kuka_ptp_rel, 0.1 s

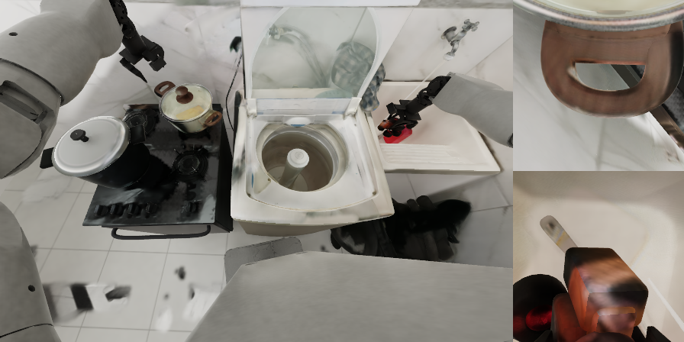R joints -67 -68 90 51 -9 12 64, 587 -701 -62, 10 9 -99, 99 -15 9, 45. L joints 87 33 -89 -45 -13 -33 75, 840 320 140, 18 1 -98, -67 73 -12, 88. Torso joints -357. Base. Head -12 66. Camera 173 45 555, 41 -8 -91, -18 -98 1

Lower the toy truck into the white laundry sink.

R: PTP_REL {A1 2.06, A2 1.22, A3 -2.40, A4 -1.99, A5 0.62, A6 0.84, A7 -1.15}
R: GRIP(34.5)
L: GRIP(89.4)
